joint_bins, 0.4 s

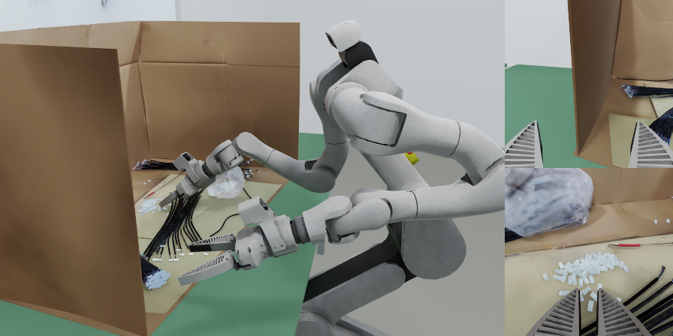R joints -61 -9 11 -129 44 -64 -44, 546 -382 27, 70 -30 -65, -40 -92 0, 22. L joints 127 -4 -9 -164 -6 17 -7, 352 258 176, 94 -1 -34, -1 -100 1, 119. Base. Camera 187 1138 718, 3 -94 -34, -100 -3 0

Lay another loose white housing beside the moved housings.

125 126 127 132 125 135 132 34 128 128 128 128 128 128 128 252 128 128 128
